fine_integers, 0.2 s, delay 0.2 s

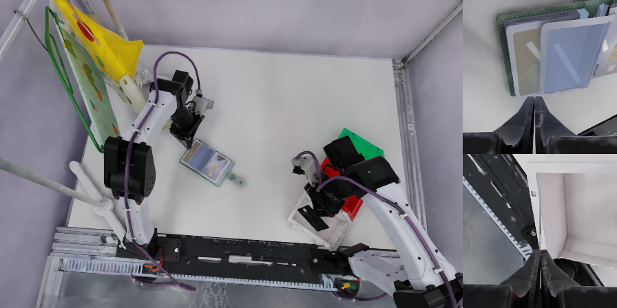R 133 -177 164, -19 39 -90, 72 -57 -40, 1. L 335 209 59, -16 -26 -95, -44 -84 30, 0. Camera 44 49 966, 28 2 -96, 7 -100 0
13284,-17728,16364,-24445,-11225,165,62,33506,20893,5873,27598,-6832,-1315,0

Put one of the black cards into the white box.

11726,-20055,16316,-24736,-12205,1282,0,33515,20922,5873,27598,-6833,-1315,0
